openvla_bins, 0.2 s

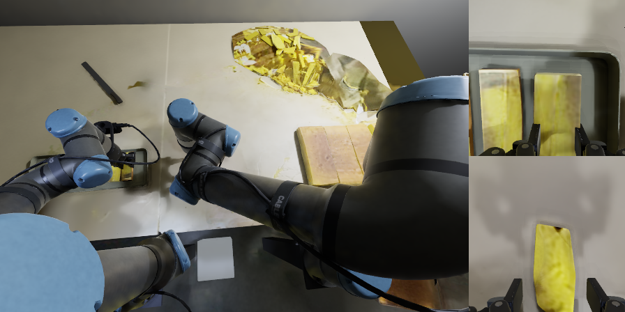R -149 2 762, -4 36 93, 57 77 -28, 64. L -417 36 738, -4 36 93, 99 -11 8, 34. Camera 765, 4 -36 -93

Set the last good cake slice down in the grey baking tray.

128 128 128 128 128 128 186 128 128 128 128 128 128 1
